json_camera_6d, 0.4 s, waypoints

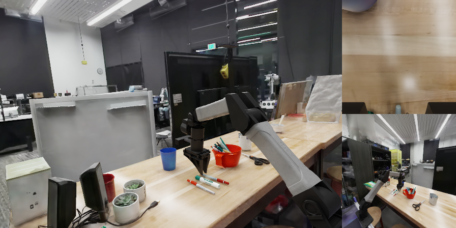R 143 252 824, -1 98 21, 77 -13 63, 23. Camera 381, -7 -99 -12
{"arm": {"position": [0.143, 0.252, 0.824], "rotation": [-0.643, -0.168, 0.747, 0.766, -0.131, 0.630], "gripper": 0.023}}

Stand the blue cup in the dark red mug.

{"arm": {"position": [0.141, 0.232, 0.822], "rotation": [-0.642, -0.176, 0.747, 0.767, -0.128, 0.629], "gripper": 0.023}}
